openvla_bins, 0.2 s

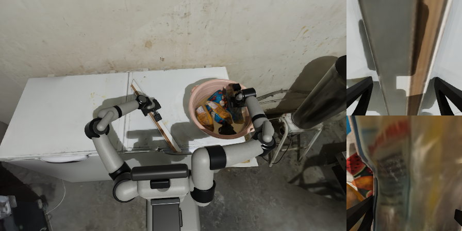R 392 -70 1153, 0 15 99, 99 -16 2, 76. L -152 -32 1232, -10 30 95, -84 48 -24, 75. Camera 1073, -2 -48 -88

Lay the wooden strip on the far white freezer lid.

127 125 126 129 128 128 102 128 127 128 128 128 128 206
